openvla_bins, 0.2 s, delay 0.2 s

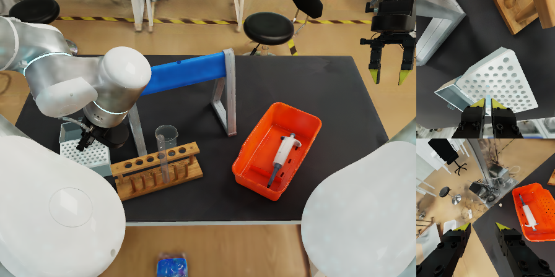R 411 -133 802, 0 97 23, -76 -15 63, 46. L -340 11 974, -49 42 77, -31 74 -60, 8. Camera 856, 2 -63 -78

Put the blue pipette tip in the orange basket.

128 128 128 128 128 128 131 129 121 119 128 128 128 0
